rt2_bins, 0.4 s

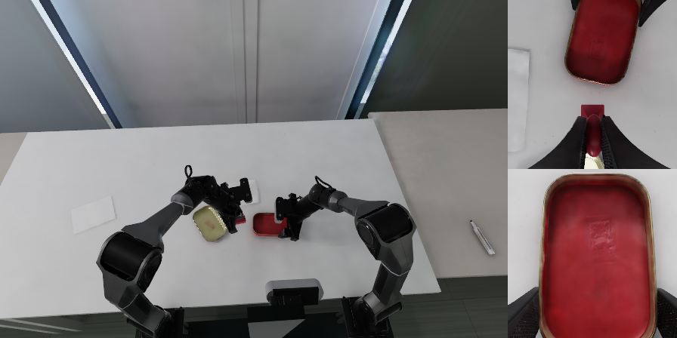R 287 -82 26, 2 46 -89, 100 -9 -2, 81. L 288 63 116, 5 -40 -91, -99 -16 1, 11. Camera -101 38 949, 56 -3 -83, -5 -100 0

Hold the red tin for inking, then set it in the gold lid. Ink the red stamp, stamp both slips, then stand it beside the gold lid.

0 128 128 126 128 128 127 87 129 127 128 126 128 124 255
